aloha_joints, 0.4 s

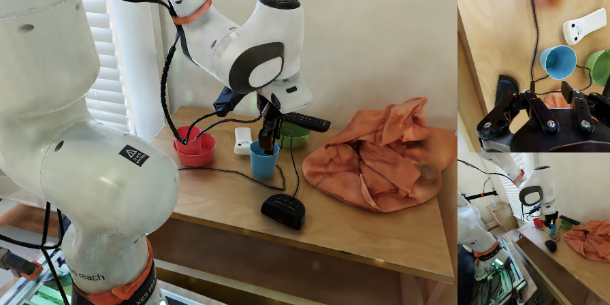R joints -8 -6 -7 -156 16 162 59, 438 -118 140, 22 4 -98, 98 0 22, 50. Camera -248 -289 630, 74 31 -60, 38 -93 0
[-0.145, -0.100, -0.121, -2.716, 0.277, 2.825, 1.035, 0.57]

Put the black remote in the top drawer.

[-0.129, 0.123, -0.090, -2.456, 0.295, 2.790, 1.115, 0.77]
